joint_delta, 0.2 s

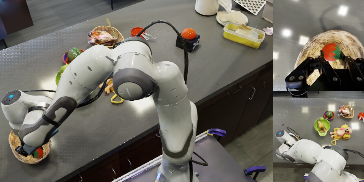R joints 45 16 9 -120 -4 136 37, 337 470 42, 0 -1 -100, -32 95 -1, 40. Camera -443 454 1118, 58 -35 -73, -52 -85 0

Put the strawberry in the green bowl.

R497444505522516425490460
